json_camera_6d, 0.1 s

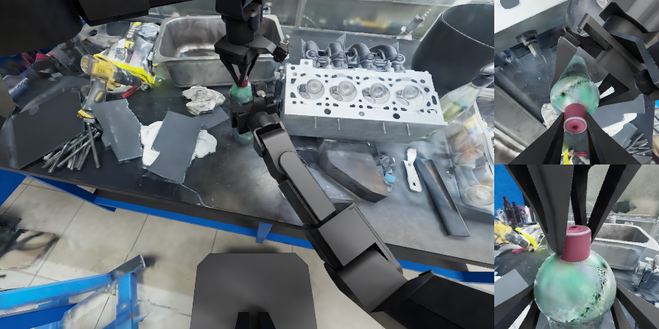R -11 -181 500, -41 -79 46, 91 -36 20, 70. L -13 -210 446, -1 48 88, -49 76 -42, 24. Base. Camera 515, -1 -50 -87
{"right": {"position": [-0.011, -0.181, 0.500], "rotation": [-0.004, -0.502, -0.865, 0.910, -0.360, 0.205], "gripper": 0.070}, "left": {"position": [-0.013, -0.210, 0.446], "rotation": [0.872, 0.432, -0.231, -0.490, 0.762, -0.424], "gripper": 0.024}, "base": [0.000, 0.000, 0.000]}

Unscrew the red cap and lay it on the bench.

{"right": {"position": [-0.012, -0.180, 0.500], "rotation": [-0.006, -0.508, -0.862, 0.908, -0.364, 0.208], "gripper": 0.030}, "left": {"position": [-0.012, -0.209, 0.445], "rotation": [0.908, 0.366, -0.201, -0.418, 0.793, -0.443], "gripper": 0.000}, "base": [0.000, 0.000, 0.000]}
